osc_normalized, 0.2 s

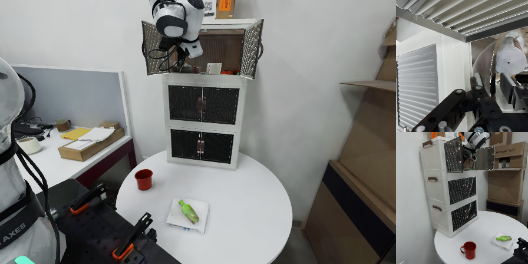R 756 176 612, 51 58 -64, 67 20 71, 28. Camera 15 -368 625, 80 46 -39, 50 -86 2

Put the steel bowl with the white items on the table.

[0.000, 0.000, 0.000, 0.000, 0.000, 0.000, 0.35]
